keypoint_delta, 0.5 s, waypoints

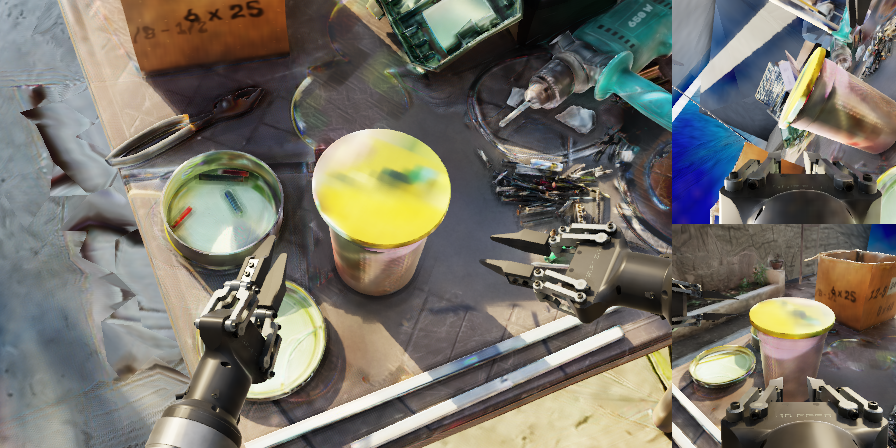R 152 843 433, -81 42 42, 46 0 89, 26. L -57 826 422, 30 10 95, 36 91 -21, 26. Camera 966, 0 88 48, 100 0 0

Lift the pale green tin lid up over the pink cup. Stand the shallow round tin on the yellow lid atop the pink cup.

R498500498498499496502500504 L475497537488524498458535508
